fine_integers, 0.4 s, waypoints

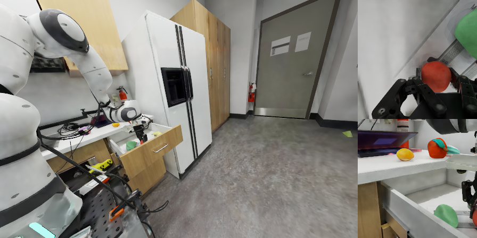R 418 290 65, 0 0 -100, -7 100 0, 56. Camera 193 -447 452, 62 72 -31, 72 -68 -15
41790,28986,6494,-1022,31385,25,5627

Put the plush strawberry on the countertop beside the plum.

41833,29082,6458,-1110,31362,66,0
